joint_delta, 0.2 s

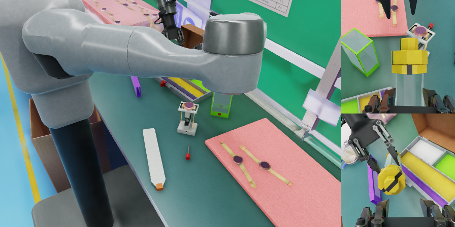R joints 43 36 -88 96 96 -37 -35, 469 -37 262, -1 74 -67, 81 -39 -45, 51. L joints -56 -53 115 -89 -68 -2 47, 468 94 211, -9 -60 -80, -99 12 2, 45. Camera -64 -776 793, 38 65 -66, 87 -50 0

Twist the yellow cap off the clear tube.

R492469506530624512594495 L540495457551500482524485
